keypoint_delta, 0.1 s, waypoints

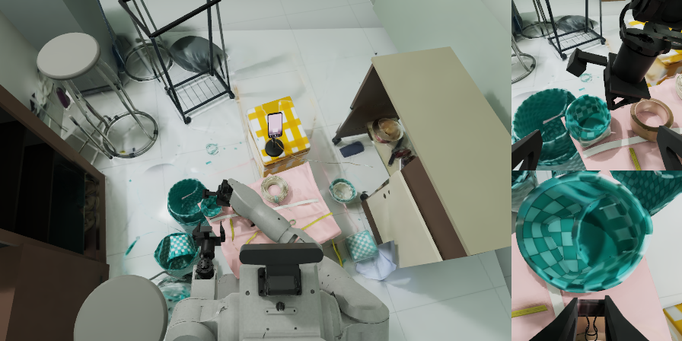R -187 1417 465, -29 96 0, 2 1 100, 21. L -209 1269 312, -2 36 93, 100 3 1, 89. Camera 1511, -1 91 41, 100 1 0

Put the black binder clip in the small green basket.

R467497491501500526502500483 L501502499494498501503499500
